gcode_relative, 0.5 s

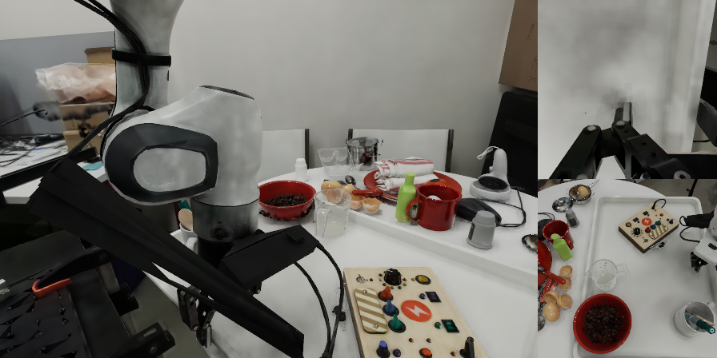R 309 -54 23, -16 0 -99, -98 -8 16, 60. Camera 161 -367 399, 58 71 -38, 75 -65 -7

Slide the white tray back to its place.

G91 G1 X17.6 Y1.3 Z-0.1 A0.0 B0.0 C0.0 S59.6
